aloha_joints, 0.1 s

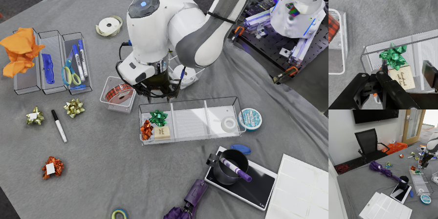R joints -4 29 -4 -115 16 143 -62, 596 -64 102, 1 13 -99, -64 77 9, 56. Camera 863 257 863, -30 -34 -89, -75 66 0
[-0.076, 0.501, -0.065, -2.015, 0.288, 2.499, -1.079, 0.64]

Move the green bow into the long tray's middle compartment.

[-0.063, 0.547, -0.064, -1.975, 0.284, 2.530, -1.075, 0.63]
